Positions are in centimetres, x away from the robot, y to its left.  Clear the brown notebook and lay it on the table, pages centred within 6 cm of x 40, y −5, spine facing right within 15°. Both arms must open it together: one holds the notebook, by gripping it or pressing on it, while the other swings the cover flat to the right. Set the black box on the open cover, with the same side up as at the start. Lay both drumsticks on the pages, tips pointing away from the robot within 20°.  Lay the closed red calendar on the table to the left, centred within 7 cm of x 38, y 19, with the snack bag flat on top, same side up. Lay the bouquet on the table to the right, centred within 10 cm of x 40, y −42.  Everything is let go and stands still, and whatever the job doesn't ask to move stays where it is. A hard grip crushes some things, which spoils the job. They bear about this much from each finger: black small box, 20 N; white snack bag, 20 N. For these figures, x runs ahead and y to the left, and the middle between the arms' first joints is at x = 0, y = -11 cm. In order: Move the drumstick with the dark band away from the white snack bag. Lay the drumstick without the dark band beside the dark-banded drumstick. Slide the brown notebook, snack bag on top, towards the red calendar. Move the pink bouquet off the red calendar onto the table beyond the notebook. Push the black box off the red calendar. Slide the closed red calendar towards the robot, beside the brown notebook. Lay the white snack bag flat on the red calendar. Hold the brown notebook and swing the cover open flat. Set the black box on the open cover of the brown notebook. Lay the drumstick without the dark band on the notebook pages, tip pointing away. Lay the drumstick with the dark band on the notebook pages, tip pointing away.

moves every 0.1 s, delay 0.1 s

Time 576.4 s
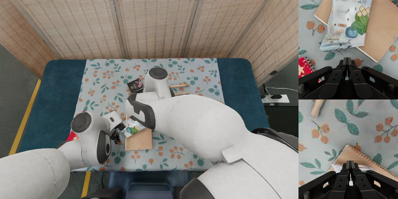C567 R496704318488599491562500422002e536566240 L455705287513599508562498422001e437554215

R497526508 L499522502
R496522509 L500517504
R496517509 L501513505
R495516509 L501511506
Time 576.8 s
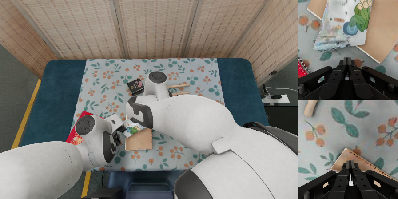C567 R497708318489599491562500422002e535568243 L455709287512599507562498422001e440556220

R494516509 L501511506
R494517508 L501512506
R494516508 L500510505
R495514509 L498508504
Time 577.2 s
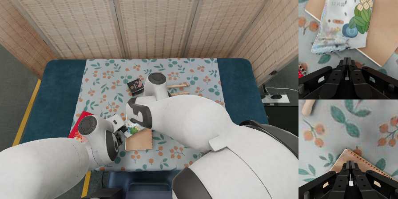C567 R496710317489599491562500422002e534568244 L456712287512599508562499422001e442557223

R496512509 L497506504
R496510510 L496504504
R496509510 L496503504
R496509510 L496502504
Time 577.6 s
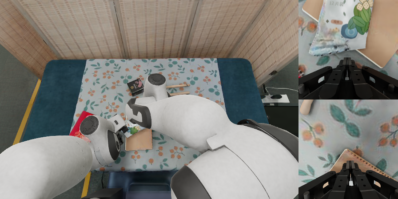C567 R496711318489599491562500422002e534569245 L456713287511599508562499422001e443558225

R497509508 L496502503
R498508506 L498502502
R499505503 L499502501
hold
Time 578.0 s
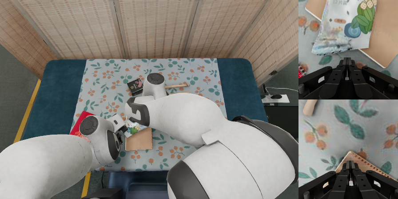C567 R495714320489599491563500422002e533571246 L455713288511599509563500422001e443558226

R500498500
R500496499
R500496498
R501496498
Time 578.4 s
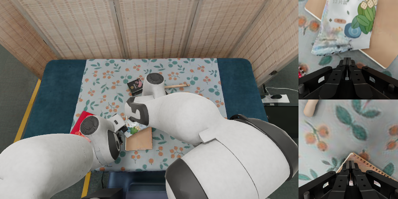C567 R495714320489599491563500422002e532572247 L456714288511599508562500422001e443558226

R501497498
R501497498
R501497497
R501497497
R501497497
R501498497
R502499496
R502500496
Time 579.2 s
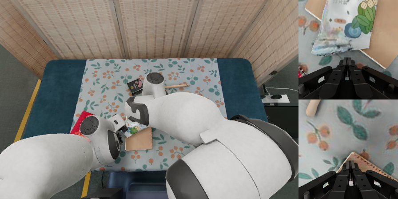C567 R495714320489599492563500422002e532571247 L456714288511599508562500422001e443558226

R501500497
hold
hold
hold
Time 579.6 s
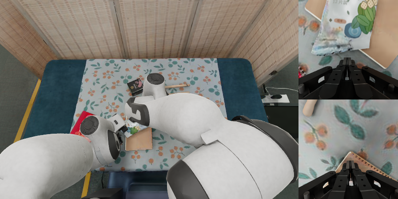C567 R495713319489599491563500422002e533571246 L456714288511599508562500422001e443558226

hold
R497500499 L503499502
R494500497 L505499504
R492500495 L508499506
R491500493 L510499507
R490500492 L511500507
R490500492 L512501507
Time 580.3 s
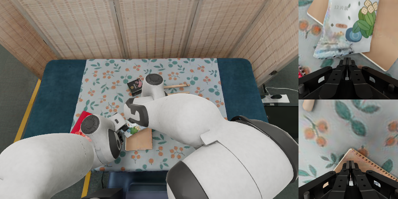C567 R493713318489599491563500423002e532571246 L457713290511599510562501421001e444558226

R492500494 L509502505
R491500494 L509502505
R491495494 L508497505
R491490494 L508491506
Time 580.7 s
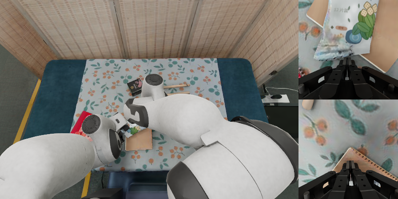C567 R493713318489599491564500423002e533570246 L457713290511599509562501421001e444558226

R491485494 L508486505
R492482493 L508480505
R493482492 L509477503
R494483491 L509475502
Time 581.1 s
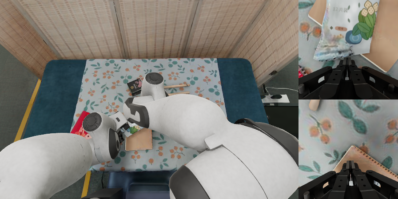C567 R492709319487599493563502422002e534569244 L457711291510599508562500421001e443558225

R495489490 L510478501
R495495489498500498499 L510482499
R494500489498500497499 L510486498
R494502489498500497499 L509489498
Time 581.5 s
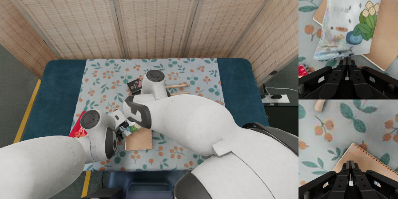C567 R493705319487599493563503422002e535567242 L457708292510599508562500422001e441557222

R494503490498500497499 L509490499
R494502490498500497499 L509491500
R493502491498500498499 L509491501
R493501492 L508491502
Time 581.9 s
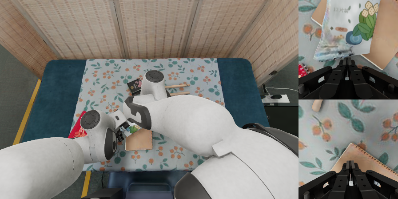C567 R493706318488599492562502422002e535567242 L458708291510599507562500421001e441556221

R493501493 L507492504
R493501494 L507493505
R493501494 L507494505
R493501494 L507494505
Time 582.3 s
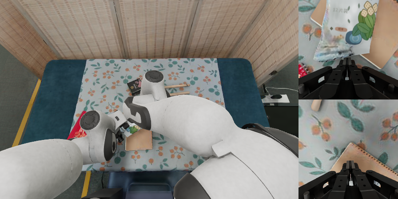C567 R493706318488599492562501422002e534567242 L458707290510599507562499421001e440556220

R493501494 L507494505
R493501494 L507494505
R493501494 L507494505
R493501494 L507494505
R493501494 L507494505
R493501494 L507494505
R485501492 L497494504
R476501489499501499499 L488494502501500499499
R462501486499503499499 L474494501501502499499
R452501485499503499499 L462493500502504499499
R455501488 L466492501502503499499
R452502489499502500499 L464491501502503498499
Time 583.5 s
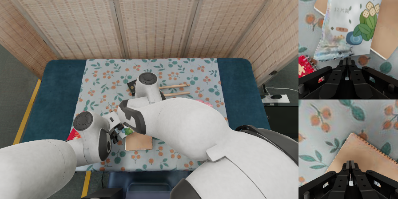C567 R486705315489599492560500420002e533567240 L449708289510599507560500420001e438556219

R451503491499503500499 L465491500502503498499
R454505493499503500499 L469492500502504498499
R450506493499503499499 L466492499501504498499
R447508493499504499499 L464493498501504498499
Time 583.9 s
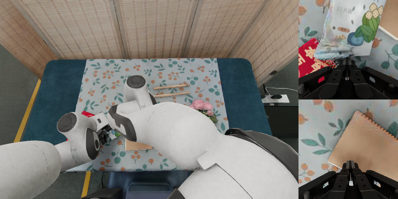C567 R475704311488599492557500418002e529567239 L437707288510599507558500418001e434555218

R449508495500503499499 L467493498501504498499
R446509495500503500499 L465494497501504498499
R445509495500503500499 L464494496501505498499
R449508496500503500499 L468494496501505498499
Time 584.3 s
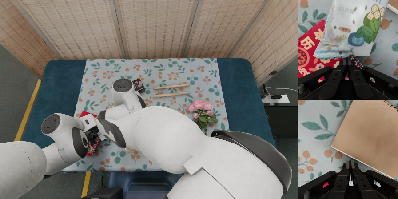C567 R464704308488599493554500416002e525569238 L424707287510599507555501417001e431555217

R447508496500504500499 L466494496500505498499
R445508496500504500499 L464494497500505498499
R448507498500504500499 L468495498500505498499
R446508498500504500499 L466495498500506498499
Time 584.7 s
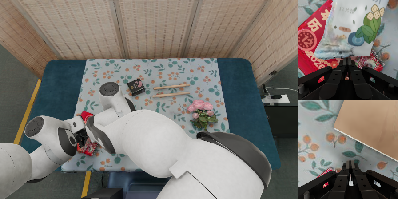C567 R452704304489599493551500414002e521571238 L412707285510599508553501415001e428555216

R447508499500503501499 L467497498499506499499
R450508499500503501499 L470498498499506499499
R454511501 L475502498498505499499
R459513502501502501499 L481507497498504499499
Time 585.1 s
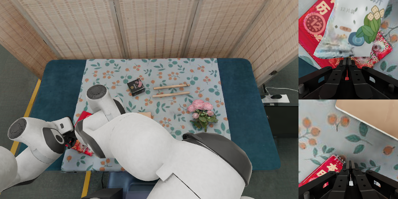C567 R441704301489599492548499412002e516574238 L399705284511599509549503413001e425555215

R463513503 L487510497497504499499
R469512505 L493512497497503499499
R474513507 L499515498496502498499
R478513508 L503517499497501498499
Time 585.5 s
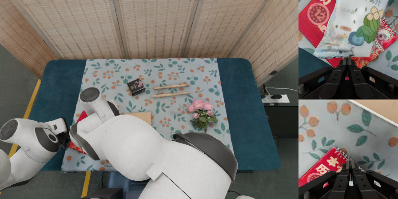C567 R436706300489599492547498412002e513576238 L394705283510599510547504412001e424555216

R480512508 L505517499497501498499
R481512508 L507517499497501498499
R482512509 L507517500497501498499
R482512509502501502499 L507517500497501499499
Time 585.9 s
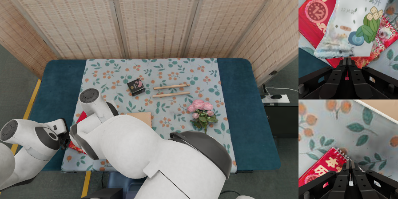C567 R436709299490599492547497412002e512578239 L394707283511599509547503412001e425556219

R481513510502501502499 L506518500497501499499
R481511510502501503499 L506516500
R480509510503501503499 L506514500
R480506511503501503499 L506511500
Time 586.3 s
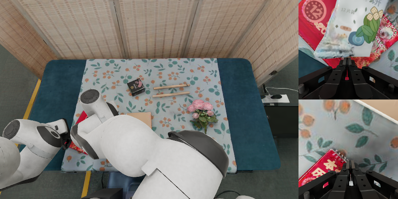C567 R436711299491599491547496412002e511579240 L394709283511599508547502412001e425557222

R480505510503501503499 L506510500
R480504510503501503499 L506509500
R480504510503501503499 L506509500
R480504510503501503499 L506509499
R480504510503501503499 L506509499
R480504510503501503499 L506509499
R480504510503500503499 L506509499
R480504510503500503499 L506509499
R480504510503500503499 L506509499
R481505510503500503499 L506509499
R481505510503500503499 L506509499
R500500500500500500499 L500500500500500500499
hold
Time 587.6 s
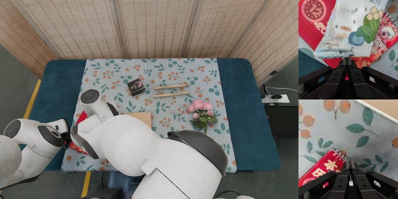C567 R436711299490599491546497412002e511579240 L394710283511599508547502412001e425557223

hold
R499499502 L501501498
R498498504 L502501497
R497497504 L502501497
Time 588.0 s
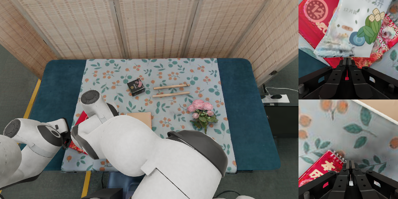C567 R437712298491599490547496412002e511579240 L393709284511599508547503412001e425557223

R498498504 L502501497
R498498504 L502501497
R498499503 L502501497
R498500503 L502501497
R498501502 L501501497
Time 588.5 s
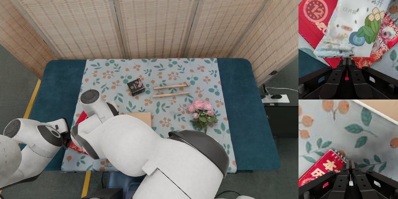C567 R437711299491599491547496412002e512579240 L393710284511599508547502412001e425557223

R498502502 L501501498
R498502502
R498502501
R498502501
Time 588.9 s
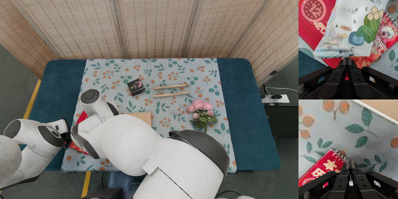C567 R436711299490599491546497412002e512579240 L394710283511599508547502412001e425557223

R499502501
R504501503 L495499499
R509500504 L490498497
R514496506 L486494495
R518492507 L482490494
R521479507 L481478495
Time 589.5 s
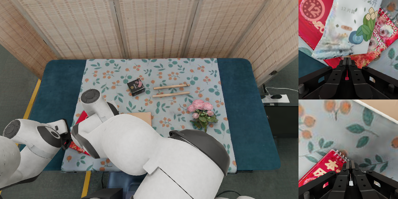C567 R437710300490599492546497411002e512578240 L393710282511599507545501411001e425557222

R523467505 L481468495
R546468501500504499540 L506469503500501502499
R569474497499508498540 L530473510500504504499
R593484493499513497540 L557484518499508506499
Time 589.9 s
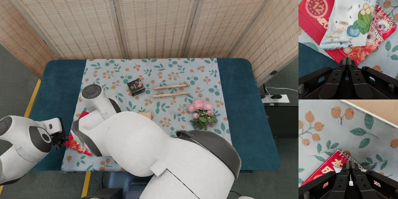C567 R441703303488599493543499410014e517574238 L392701283509599505542501409001e424554213

R606491492500517498540 L573493523498510507499
R610495491501518498540 L580500525497512508499
R609496488500519499540 L580503527496513508499
R606495486500519500535 L577504528497512508499
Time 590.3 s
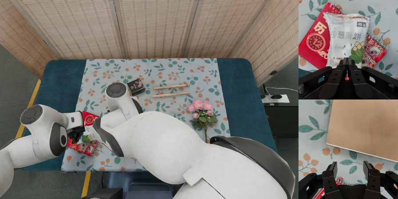C567 R465702304490599496530499405056e527566235 L413698289503600503531502405001e427553209

R603495485500518500523 L573504531497511508499
R595506486500517501511 L571506534497511509499
R587517486500517501500 L572508537497510509499
R562527486500512501500 L571515538496511509499
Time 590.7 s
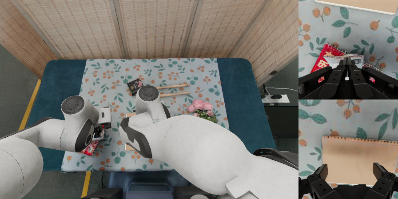C567 R496703304490600500510501401085e537561231 L441696296494600502515503401001e433554213

R540533488499507501500 L569522538496511509499
R521525490499503500500 L549532531496508508499
R510518494 L531540525497505506499
R507512496 L511536518497501503499
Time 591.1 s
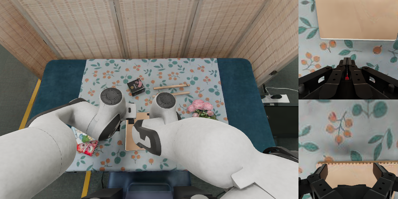C567 R504709302490599501504501400085e539561232 L458698303487599501504502400001e439556221

R507507497 L500527514
R507505498 L497517512
R508505498 L496511512
R508505498 L496508511
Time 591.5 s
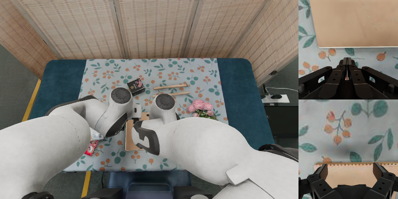C567 R504710301490599500504501400085e538561233 L461704304484599498503499400001e442559228

R507504498 L496508510
R506503499 L496509509
R504501499 L498509507
L500507504
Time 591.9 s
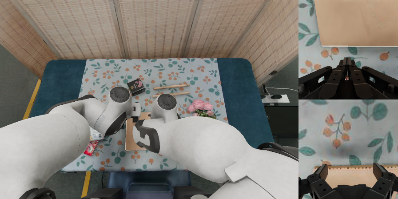C567 R506711301490599500504500400085e538562233 L459705306485599499504500400001e442560229

L502504502
R499499499 L502501500
R498499499 L502498499
R498499499 L501496498
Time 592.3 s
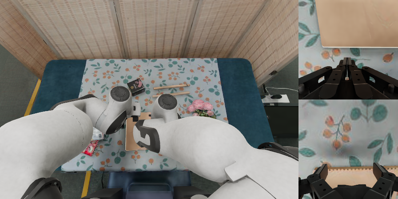C567 R506711301490600500504500400085e538562233 L459707307485599499504499400001e443561232

R498499499 L501496498
R499499499 L501497498
L501497498
L501497498
L501497498
L500497498
L499497498
L499498498
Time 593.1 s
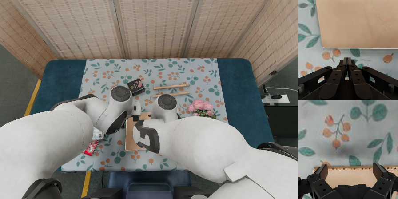C567 R506711301490600500504500400085e538562233 L460706307485599499504500400001e443561232

L499499497
L498500496
L498500496
L499500497
